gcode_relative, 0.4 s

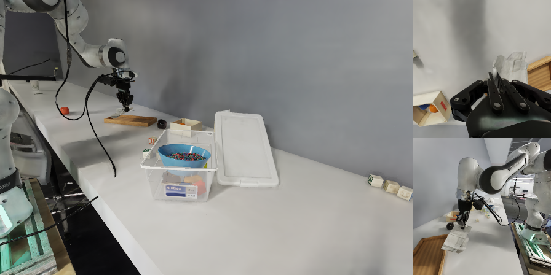R 536 345 121, 8 3 -100, -12 99 2, 11. Camera 62 -741 353, 68 66 -32, 71 -70 5

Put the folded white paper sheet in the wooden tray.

G91 G1 X36.3 Y30.2 Z-1.5 A-0.1 B-1.0 C8.1 S0.0
